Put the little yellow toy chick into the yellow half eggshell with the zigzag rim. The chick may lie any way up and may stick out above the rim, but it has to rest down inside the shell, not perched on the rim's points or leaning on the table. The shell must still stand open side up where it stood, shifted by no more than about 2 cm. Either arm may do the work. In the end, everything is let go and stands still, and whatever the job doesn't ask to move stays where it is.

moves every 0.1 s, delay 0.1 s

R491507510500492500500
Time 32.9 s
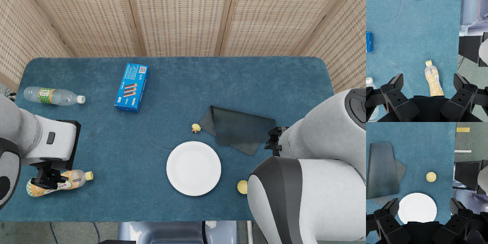C570 R555640273501600499499499400085e552553156 L429639277498600499496499400085e426554159

R483514520500484500500
R483515520500485500500
R477521526498484500492
R474525530498483500492
R471527536498481500493
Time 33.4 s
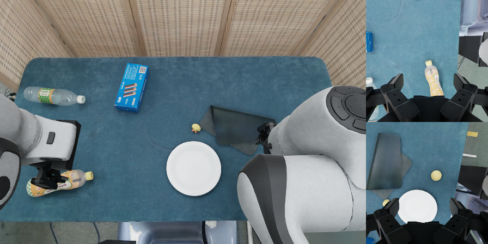C570 R551643278501600501514501401081e553551161 L429639277498600499496499400085e426554159

R469529539498481500500
R468531539497481500500
R468531539497481500500
R468531539497480500492
R468532539497480501492
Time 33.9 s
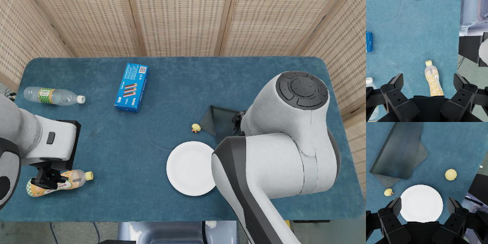C570 R541652290501600501536501407077e554547177 L429639277498600499496499400085e426554159

R469532538498481501492
R469533537498481501500
R469534537498481501500
R469534536498481501500
R469536536498481501492
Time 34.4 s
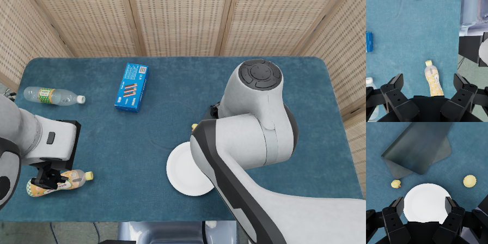C570 R531662302501600501558500418069e551546196 L429639277498600499496499400085e426554159

R469538535498481501492
R470539535499481501493
R471541533499481501500
R473543532499481500500
R475543530499481500500
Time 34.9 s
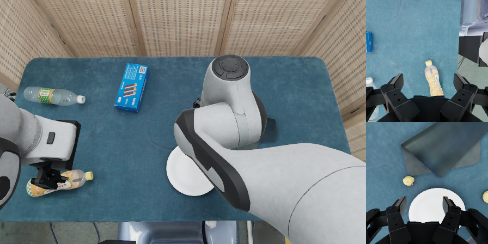C570 R522674313500600501575500434061e547549214 L429639277498600499496499400085e426554159

R481533523499486500500
R485531520499486500500
R488528516500486499500
R490527514500486499500
R491526512500487499500
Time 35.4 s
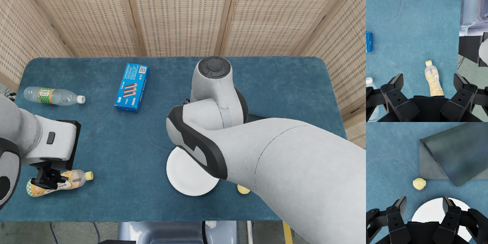C570 R516685319499600500586501448061e544554226 L429639277498600499496499400085e426554159

R492523511500489499500
R494521510500492499500
R496518508500495499500
R497517507501496499500
R498516506501497499500
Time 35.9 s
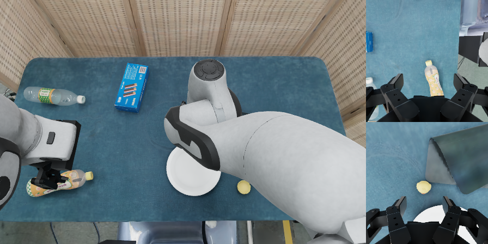C570 R514691321499600499590501456061e542558232 L429639277498600499496499400085e426554159

R498516505
R498515505
R498513505
R498510504
R498508504
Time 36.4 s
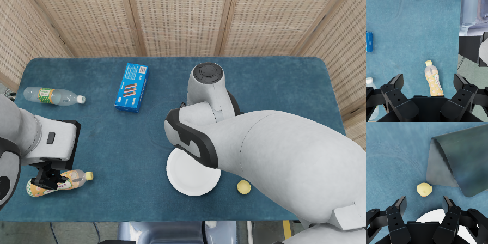C570 R514694322499600500590501457061e542559234 L429639277498600499496499400085e426554159

R498507504
R498506504
R498506504
R498506503
R499505503
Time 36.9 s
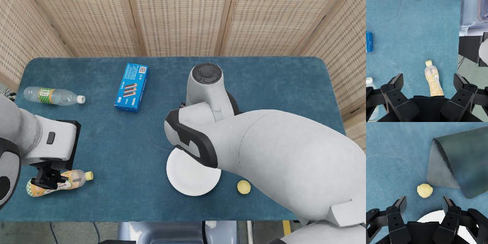C570 R513695322499600500591501458061e542559234 L429639277498600499496499400085e426554159

R500503502
hold
hold
hold
R501498499
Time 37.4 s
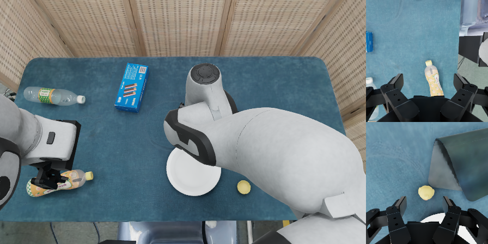C570 R513696323500600500591500459061e541560236 L429639277498600499496499400085e426554159

R501499499
R501499499
R501499499
R501499499
R501499499
R501499499
R501499498
R501499499
R501499498
R501499498
R501499498
R500499498
R500507498500503500500
R501514498500506500500
R501516498500506500500
R500520499500506500500
R500521501500505500500
R500521502500505500500
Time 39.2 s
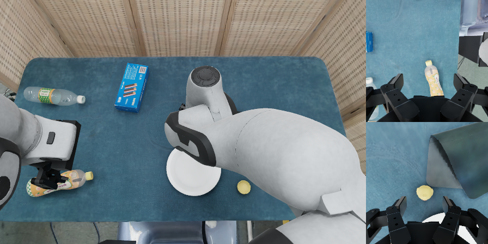C570 R513699322500600500588500453061e541561237 L429639277498600499496499400085e426554159

R500519502500505500500
R500516503500504500500
R500515503
R500515504
R500515504
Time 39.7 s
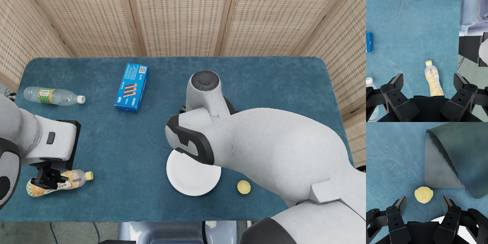C570 R513703321499600499586500448061e541563239 L429639277498600499496499400085e426554159

R500513504
R500511504
R500509505
R500507505
R499506505
